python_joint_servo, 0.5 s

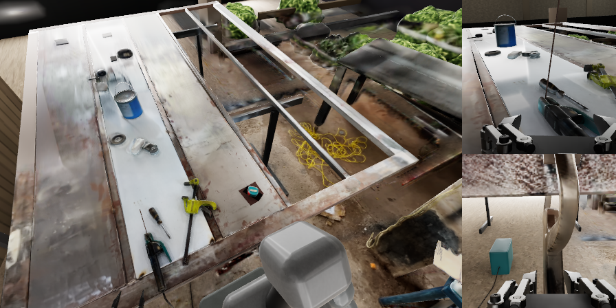R joints 67 -83 -159 111 1 17 14, 318 -194 -150, 97 -3 -26, -2 -100 0, 34. L joints 92 -69 -103 -118 -24 30 78, 293 447 143, 89 -38 -24, -40 -92 0, 89. Camera -13 156 1178, 58 -28 -77, -44 -90 0
right.servo_j([1.166, -1.447, -2.770, 1.931, 0.010, 0.303, 0.247])
right.gripper.move(0.034)
left.servo_j([1.604, -1.210, -1.801, -2.055, -0.426, 0.532, 1.358])
left.gripper.move(0.089)

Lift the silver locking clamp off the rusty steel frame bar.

right.servo_j([1.166, -1.442, -2.767, 1.931, 0.016, 0.303, 0.242])
right.gripper.move(0.000)
